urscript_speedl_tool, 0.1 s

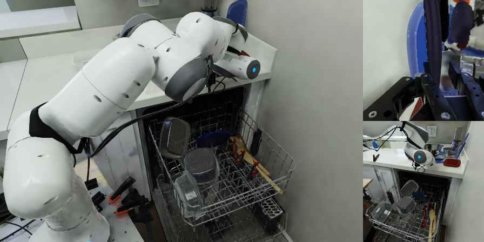R 129 492 1048, -35 31 89, -10 -95 29, 31. Camera 547, -1 64 77, 100 1 0

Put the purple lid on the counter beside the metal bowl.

speedl(in_tool([0.001, -0.033, 0.021, 0.74, -0.02, 0.00]), a=5)
rq_move(146)
